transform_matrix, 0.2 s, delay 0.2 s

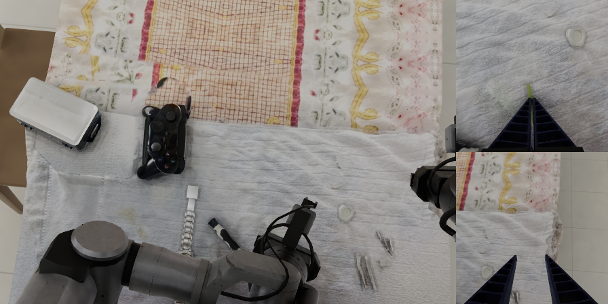R 435 -347 144, 54 5 -84, 9 -100 0, 43. L 300 -121 13, 48 -21 -85, -33 -94 4, 5. Camera 147 -8 1104, 29 3 -96, 10 -100 0
right matrix: 0.836 0.091 0.541 0.435 0.074 -0.996 0.052 -0.347 0.543 -0.004 -0.839 0.144; gripper: 0.043
left matrix: 0.814 -0.326 0.480 0.300 -0.256 -0.944 -0.206 -0.121 0.521 0.045 -0.853 0.013; gripper: 0.005

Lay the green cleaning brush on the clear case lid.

right matrix: 0.837 0.091 0.540 0.434 0.074 -0.996 0.052 -0.347 0.542 -0.004 -0.840 0.144; gripper: 0.045
left matrix: 0.809 -0.326 0.489 0.304 -0.253 -0.944 -0.211 -0.122 0.530 0.047 -0.847 0.018; gripper: 0.000
